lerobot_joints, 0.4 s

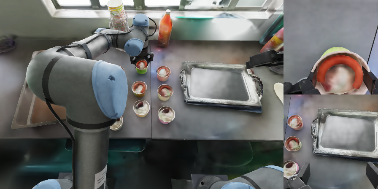R joints -72 -53 -112 -77 82 15, 368 -361 413, 47 1 -88, 1 -100 0, 87. L joints -103 -132 -74 -64 90 -24, 689 11 42, 0 0 -100, 17 -98 0, 72. Camera 76 -3 748, 49 1 -87, 1 -100 -1
{"right_j1.pos": -72.0, "right_j2.pos": -53.3, "right_j3.pos": -112.3, "right_j4.pos": -77.2, "right_j5.pos": 82.5, "right_j6.pos": 14.5, "right_grip.pos": 99, "left_j1.pos": -102.7, "left_j2.pos": -132.0, "left_j3.pos": -73.9, "left_j4.pos": -63.9, "left_j5.pos": 90.2, "left_j6.pos": -23.5, "left_grip.pos": 82}

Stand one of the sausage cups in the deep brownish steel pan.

{"right_j1.pos": -72.0, "right_j2.pos": -53.3, "right_j3.pos": -112.3, "right_j4.pos": -77.2, "right_j5.pos": 82.5, "right_j6.pos": 14.5, "right_grip.pos": 99, "left_j1.pos": -102.7, "left_j2.pos": -130.7, "left_j3.pos": -72.8, "left_j4.pos": -66.6, "left_j5.pos": 90.2, "left_j6.pos": -23.5, "left_grip.pos": 79}
